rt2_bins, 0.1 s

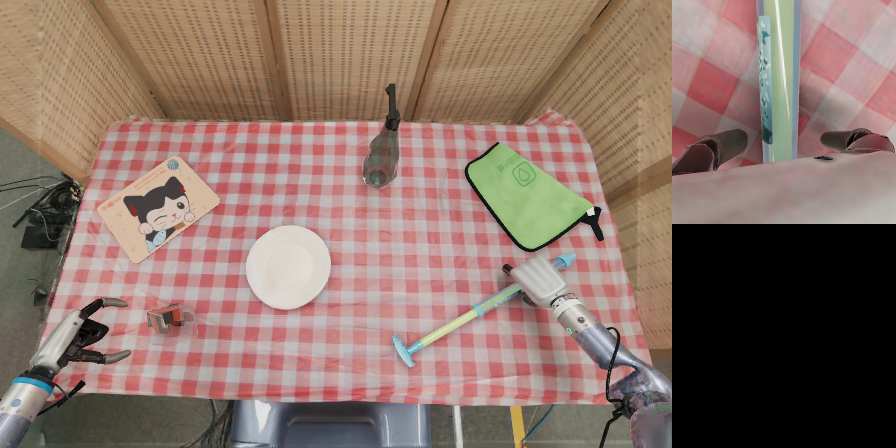R 415 -452 20, 0 0 -100, 88 47 0, 55, tips -7 87 123, -20 133 144, -26 79 95, -37 81 73, -56 79 71. L 295 410 121, 25 -88 -40, 94 31 -10, 87, tips 18 72 134, 29 148 140, 29 79 81, 42 79 67, 57 78 57. Camera 242 9 874, 35 -2 -94, 1 -100 3

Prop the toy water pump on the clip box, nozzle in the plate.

0 128 128 128 128 128 128 231 128 129 127 128 127 128 128 128 128 128 128 128 128 128 128 128 128 128 128 128 128 23 128 128 128 128 128 128 128 128 128 128 128 128 128 128 128
